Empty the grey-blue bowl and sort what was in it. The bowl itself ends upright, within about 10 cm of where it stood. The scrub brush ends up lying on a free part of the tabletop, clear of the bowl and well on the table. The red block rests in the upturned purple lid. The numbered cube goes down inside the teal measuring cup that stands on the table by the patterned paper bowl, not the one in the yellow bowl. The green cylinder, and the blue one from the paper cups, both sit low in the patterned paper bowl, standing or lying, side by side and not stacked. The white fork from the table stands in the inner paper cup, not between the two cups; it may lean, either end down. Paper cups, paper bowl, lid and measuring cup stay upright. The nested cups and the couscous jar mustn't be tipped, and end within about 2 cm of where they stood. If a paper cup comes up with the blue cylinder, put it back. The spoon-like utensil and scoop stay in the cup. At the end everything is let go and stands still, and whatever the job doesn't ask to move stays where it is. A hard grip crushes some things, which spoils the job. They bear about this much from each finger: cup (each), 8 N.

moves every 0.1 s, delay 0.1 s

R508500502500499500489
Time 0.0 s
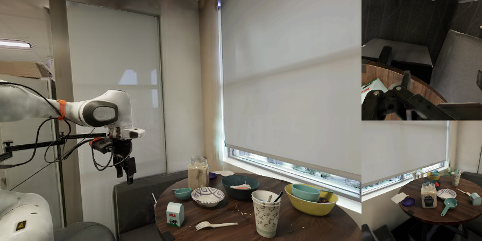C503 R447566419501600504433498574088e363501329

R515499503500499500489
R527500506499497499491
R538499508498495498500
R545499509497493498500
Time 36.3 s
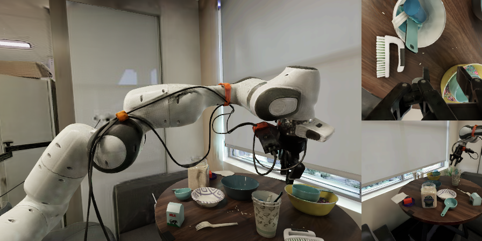C503 R589556394508594532517467593042e466515362

R474498522487502502500
R474501522487502502500
R475505523486503501500
R477507523486503500500
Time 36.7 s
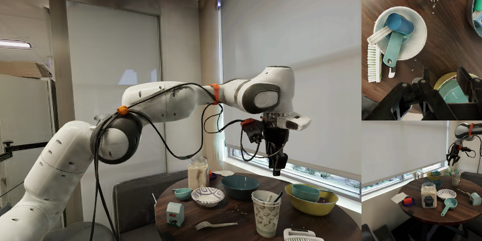C503 R584554404508597523516476596042e463512367

R480510523487503500500
R482512522487502499500
R484513521488502499500
R485514521488502498500
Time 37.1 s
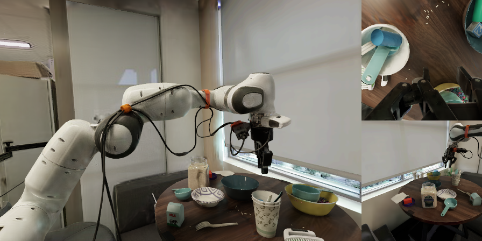C503 R579557415507599513515486598042e461511373

R486515521488503498500
R488516521488503498500
R489517521488502498500
R491518522488502498500
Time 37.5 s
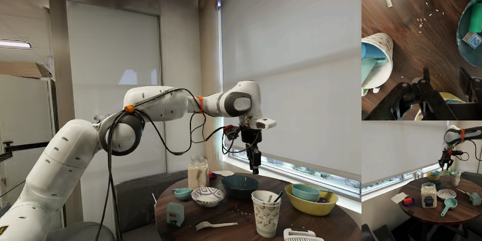C503 R575561424508600504515495599042e459511379

R493519522489502497500
R494520523489502497500
R495519524491502497500
R496518524493503498500
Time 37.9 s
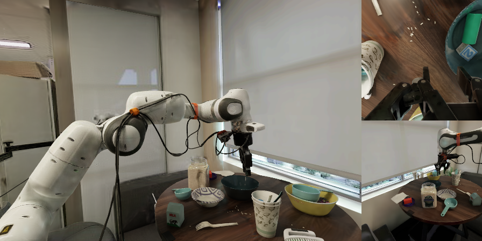C503 R571567434508600496514503599042e459513384

R498516525495503497500
R499515525496503497500
R499515525497502497500
R500514525497502497500
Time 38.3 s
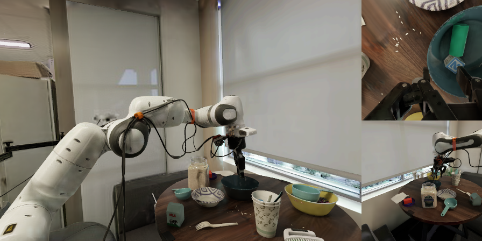C503 R568573443508599493514506599042e459516389

R502510517497502497500
R502508514497502497500
R503507512497503497500
R503506511498503497500
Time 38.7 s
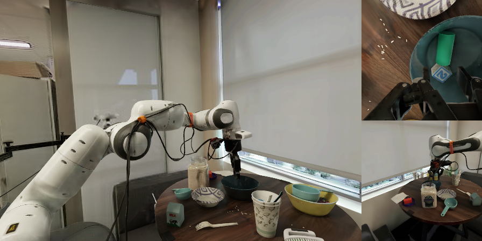C503 R566577451508599493514506599042e459519392

R503506509497502497500
R503504507497502497500
R503505505497502497500
R504505503498502497500
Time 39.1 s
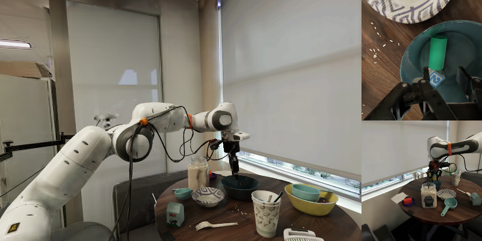C503 R566579454508599493514506599042e460520394

R504506502498502497500
R504507501498502497500
R503506500497502497500
R502504499497502497500
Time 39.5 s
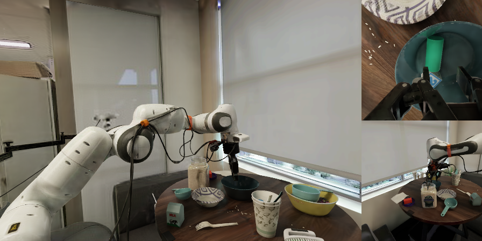C503 R566581456508599493514506599042e460521395

R502502498497502498500
R502501497497502498500
R503500496497502498500
R503500496497502497500
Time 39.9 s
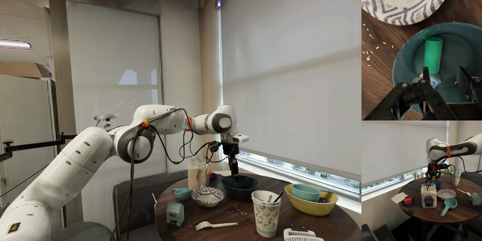C503 R566582456508599493514506599042e460522395

R502499497498502498500
R501500498
hold
hold
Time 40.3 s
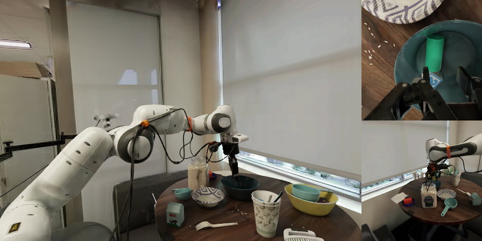C503 R566582456510599491516508598042e460522395

hold
hold
hold
hold
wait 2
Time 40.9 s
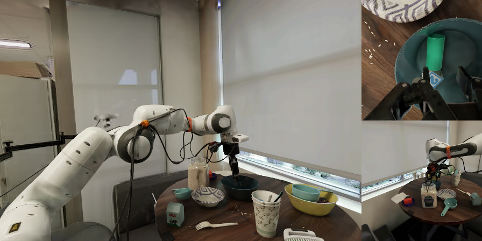C503 R567582455510599491516508598042e460522395

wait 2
R499498500
R499507498
R499516497499501500500
R499525495
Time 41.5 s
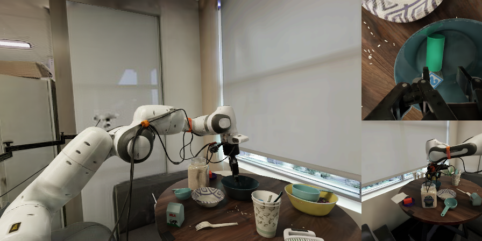C503 R567583456510599491516508598042e460522395

R499527494
R499522494
R499518495
R500513496
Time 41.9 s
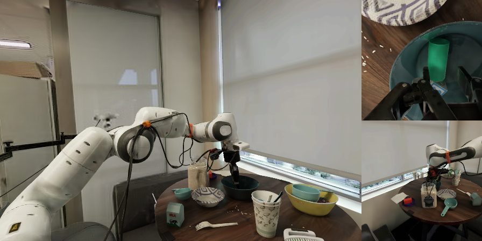C503 R567591455510599490517508598042e460522395

R500511496
R500509496
R500507497
R500506497
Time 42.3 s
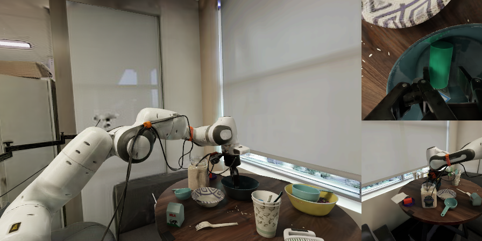C503 R568595454510599490517509598042e460522395

R500506497
R501507497
R501506497
R501504498
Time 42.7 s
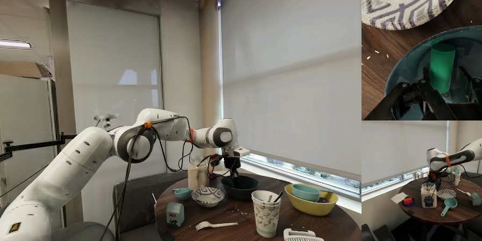C503 R568598454510599489517509598042e460522395

R501501498
R501500498500501500460
R501499498500501500460
R501499499500501500461
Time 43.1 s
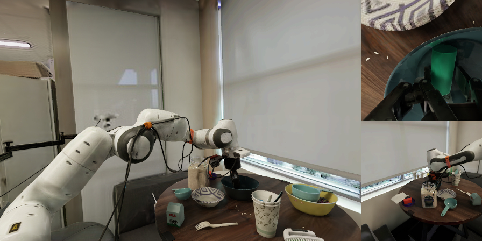C503 R568598454510599489517509598035e460522395

R501499499500500500470
R501499499500500500471
R501499499500500500471
hold
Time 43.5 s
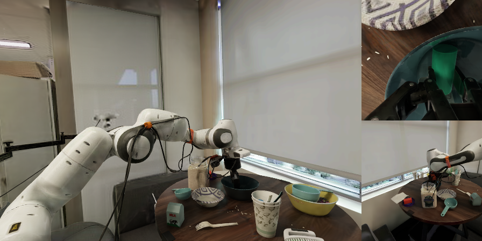C503 R568598453510599489518509598029e460522395

hold
hold
hold
hold
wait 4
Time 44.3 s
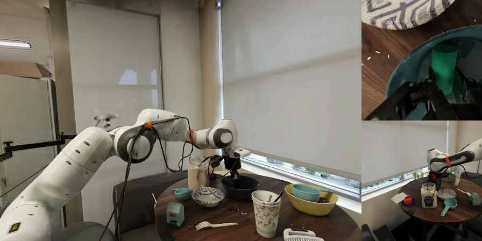C503 R568598453510599489518509598029e460522395

hold
hold
R499489500
R498479500
R495467500
